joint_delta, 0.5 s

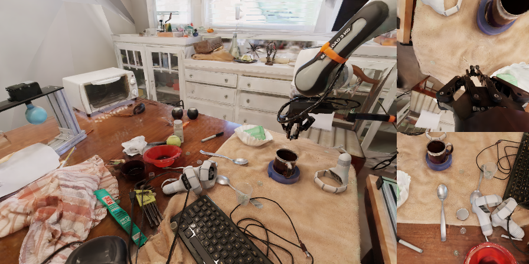R joints -20 12 -13 -140 3 149 32, 403 -257 72, -5 2 -100, 91 40 -3, 26. Camera 381 537 512, 45 -73 -52, -85 -52 -1

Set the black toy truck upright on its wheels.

R472565492527551562532475
